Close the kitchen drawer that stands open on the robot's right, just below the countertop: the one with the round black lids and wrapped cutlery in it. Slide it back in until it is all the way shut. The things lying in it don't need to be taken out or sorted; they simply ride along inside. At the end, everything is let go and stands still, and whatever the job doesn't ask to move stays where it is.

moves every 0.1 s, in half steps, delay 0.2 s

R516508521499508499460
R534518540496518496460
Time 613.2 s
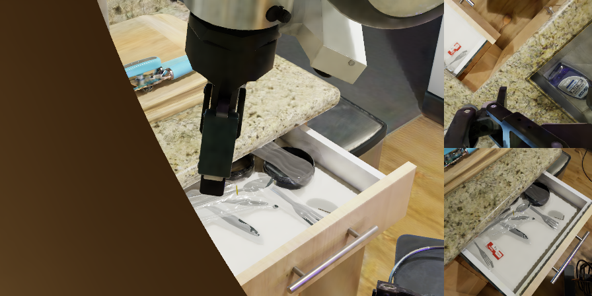C537 R499611387490599505490504401089e626538382

R550528560495526493460
R564532570495532493460
R573530571494534495460
R564518551497526497460
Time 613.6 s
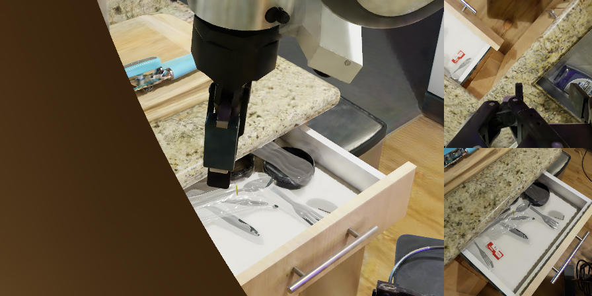C537 R502615392493600504484503401051e626538382

R567520548497526497469
R567524548497528497484
R573532557496532496495
R563526550497526497500
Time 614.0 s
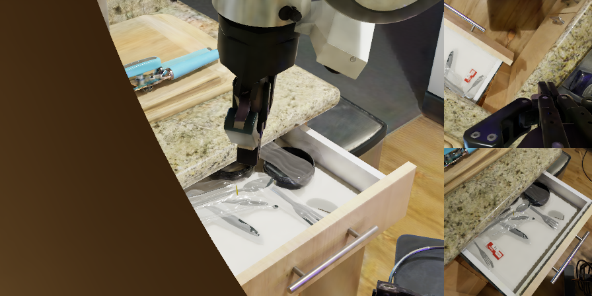C537 R509620401496600502471501404003e629539380

R561530551498526496500
R561532551498526496500
R564538557498528496500
R556532549500522497500
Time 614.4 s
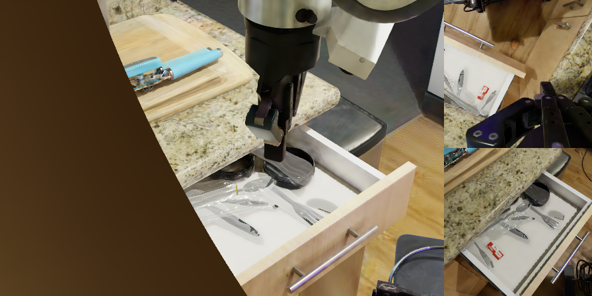C537 R517626410500600499458499409000e631540379

R554536550501522499500
R552540553503524500500
R555546559503526500500
R547538549501522501500
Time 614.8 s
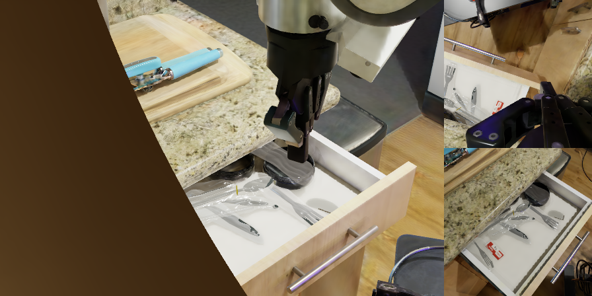C537 R524632417504600496450499414000e631540378

R546542548501520501500
R546548548503520500500
R549556553501522499500
R541548544501518499500
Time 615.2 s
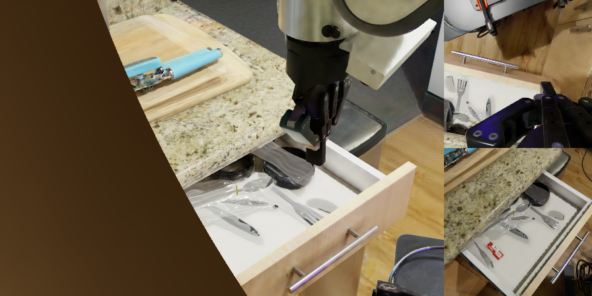C537 R530639424505600494441498419000e631540377

R537554545501518499500
R534562545500518497500
R537572551501518496500
R531562543501516496500
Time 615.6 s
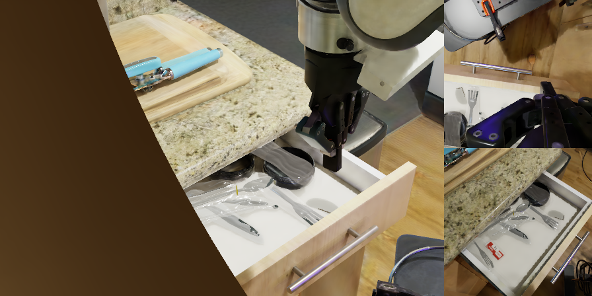C537 R536647430505600493434498425000e630540376

R531564543501514496500
R531566545501512496500
R533568547501510496500
R527556539500508497500
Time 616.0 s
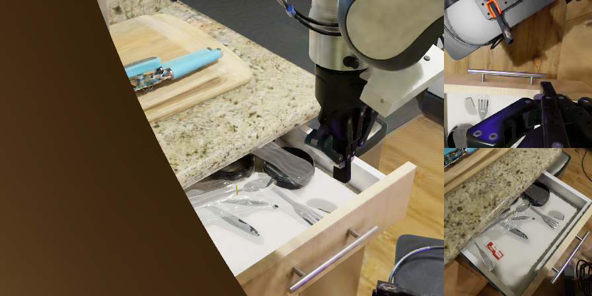C537 R541657436506599492429498430000e625538379

R524550533
R520542529
R518538528501500499500
R518532525
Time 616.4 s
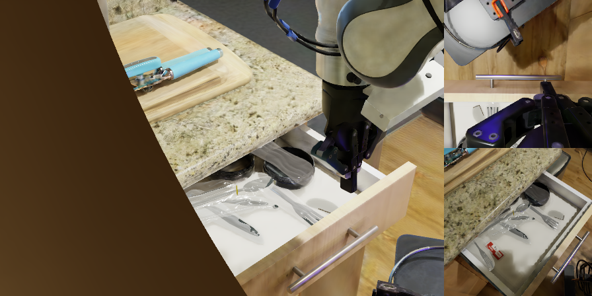C537 R545665440507599491425499434000e619536382

R516528521
R515524519
R513520518
R513518515
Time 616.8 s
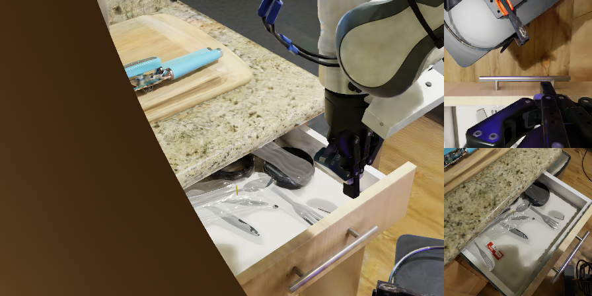C537 R547670443507599490424499435000e615535385

R513518515503498500500
R513518515
R512514514
R509510511
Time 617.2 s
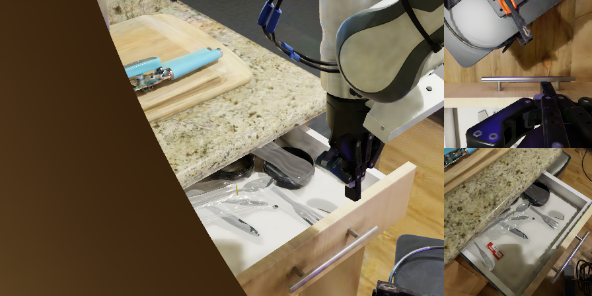C537 R548672444508599490424499435000e613534387

R507506510
R506504508
R506502505
R504502504
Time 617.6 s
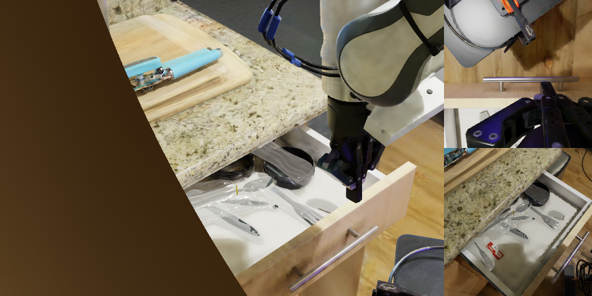C537 R548674445508599491424500435000e611534388

hold
hold
hold
hold
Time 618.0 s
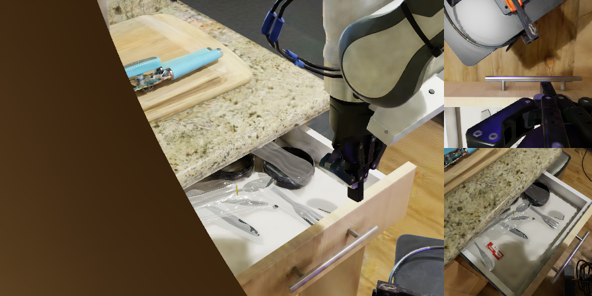C537 R549674446508599491425500434000e611534388

R503524494
R508548488499502499500
R511576485
R512594484
R508596486496500496500
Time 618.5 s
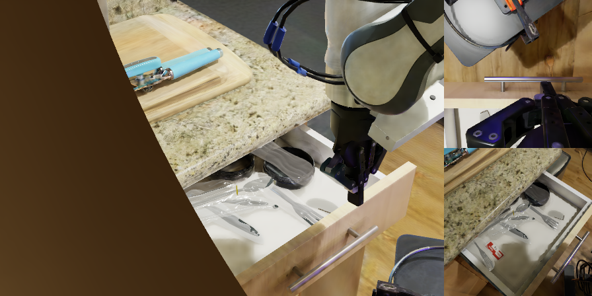C537 R549677445507599492424500434000e609534389

R505600488
R498602490496502499500
R494590492
R494592495500502500500
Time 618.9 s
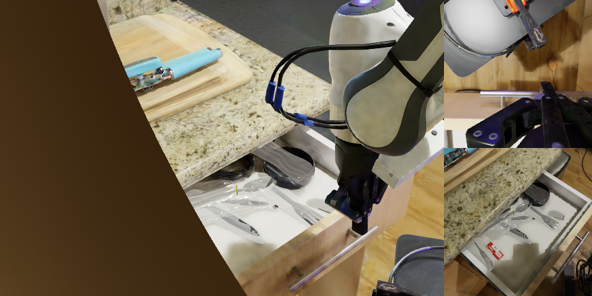C537 R552692444507599492425500434000e596535398

R494594497503502503500
R487588505507502507500
R482582508512502508500
R472562521513502509500
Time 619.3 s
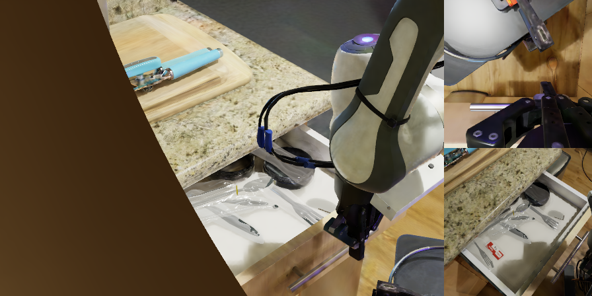C537 R552703444505600493425499434000e583538407

R462542533513502512500
R451524547512504514500
R444512557510504512500
R435506565510504512500
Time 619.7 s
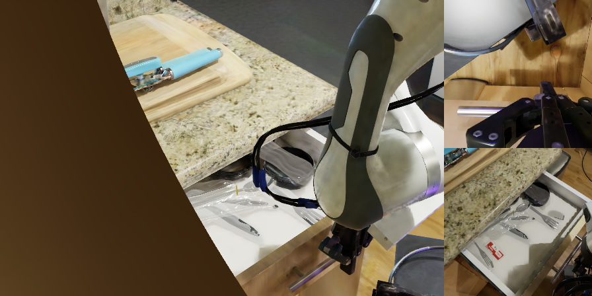C537 R549711446500600501426501433000e572544416

R420500578513504515500
R428500566512504514500
R425502569512504514500
R425502572513502515500
